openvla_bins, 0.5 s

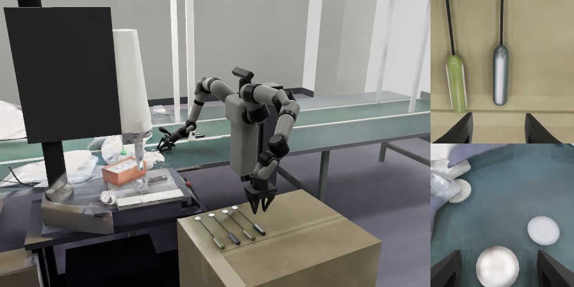R -349 34 2381, -77 63 -8, -35 -33 88, 54. L 159 239 1365, 0 94 34, 90 -14 41, 37. Base. Camera 867, 0 -94 -34

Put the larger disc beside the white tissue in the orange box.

127 132 130 129 128 128 155 128 128 128 128 128 128 109 128 128 128
